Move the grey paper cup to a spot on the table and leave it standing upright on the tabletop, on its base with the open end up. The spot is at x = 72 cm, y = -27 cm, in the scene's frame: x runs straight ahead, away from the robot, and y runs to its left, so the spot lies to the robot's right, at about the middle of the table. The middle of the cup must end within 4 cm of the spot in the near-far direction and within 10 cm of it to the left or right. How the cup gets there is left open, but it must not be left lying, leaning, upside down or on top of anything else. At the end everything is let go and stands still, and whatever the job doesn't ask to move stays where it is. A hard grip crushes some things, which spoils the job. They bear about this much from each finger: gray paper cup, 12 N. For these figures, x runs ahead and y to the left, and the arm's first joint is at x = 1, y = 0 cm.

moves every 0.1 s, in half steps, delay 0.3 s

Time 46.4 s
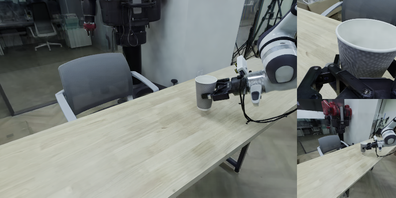C530 R555590418416537540542498590078e618469325

R498526529499508504500
R494524519499506504500
R494520515499504504500
R494520515497504503500
R493518510
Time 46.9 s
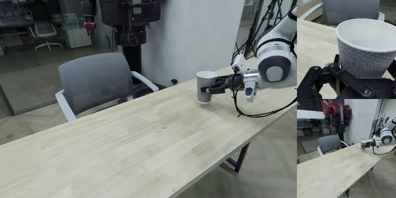C530 R560592432420535549552499585078e618477327

R494514507
R497510503
hold
hold
R502496499
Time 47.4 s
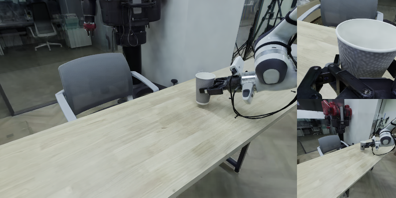C530 R559594434421534550554501584078e617480328

R502496499
R501496496
R499496496
R499496496
R499496496
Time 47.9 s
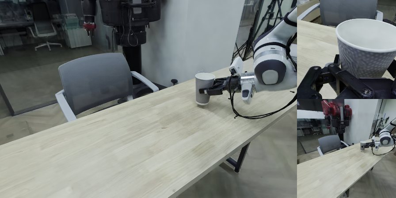C530 R559595434421535550554500584078e617481328

R499496496
R499496496
R498506501
R494518505
R496532505
R497546503
R504560499
R509570496
R508554500504500501506
R507538504506500502506
R502520509506500502505
R501508513508500502500
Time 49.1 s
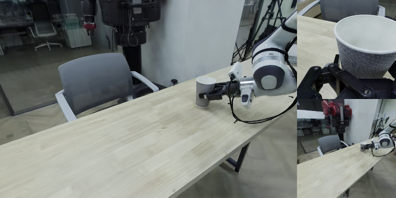C530 R559600433421536550554502584078e616484328

R501504513508500502500
R499504510506500502500
R500508506
R501508502
R501504502
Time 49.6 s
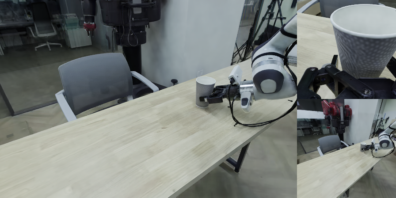C530 R560604433421536550554502584084e616487329

hold
R512496489
R519494476
R541488460
R559482446
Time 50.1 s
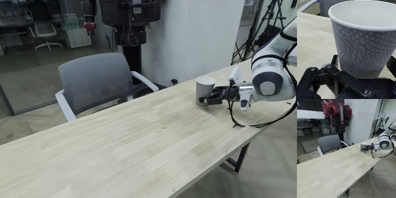C530 R560605433421535550554500584084e617489329

R575458436
R584434433
R573418436
R555410439497496497500
R529430444495494494500
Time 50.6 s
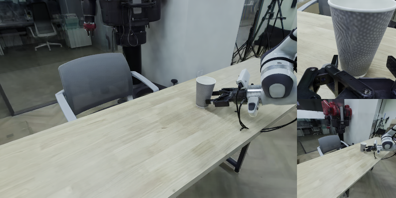C530 R568606430421533552555500583084e621487329

R508452450495492494500
R497472453495492496500
R493486458495492496500
R494490463495494496500
R495490467495494496500
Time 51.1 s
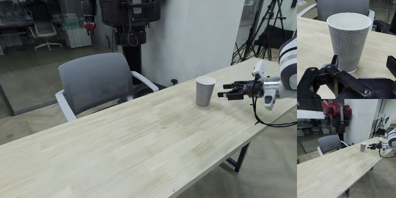C530 R578595427422532554556499583084e627476326

R498488472495494496500
R499490481497496497500
R501494488
R500500494
R498504499
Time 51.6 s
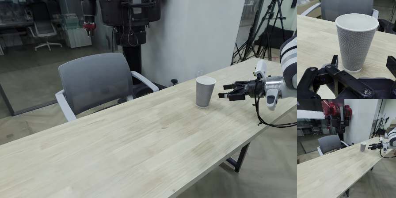C530 R577594423421533551554499584084e627473326

R498506501
R498506506
R500506506
R500504506
R500504506
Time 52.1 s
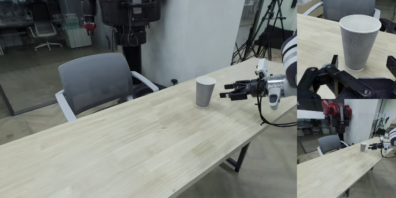C530 R577593421421534550553499585084e626470325

R500504506
R500504506
R500504506
R500504506
R500504506
R501506504
R499506504
R499506502
R499504502
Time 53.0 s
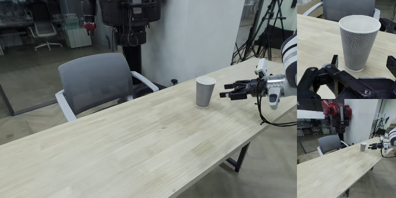C530 R577593422421534550554500584084e626471325

hold
hold
hold
hold
hold
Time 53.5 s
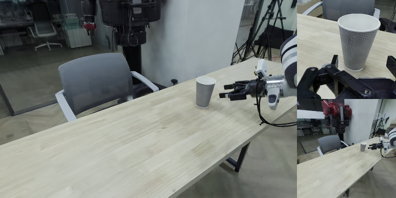C530 R577594422421534550554500584084e626472325

done
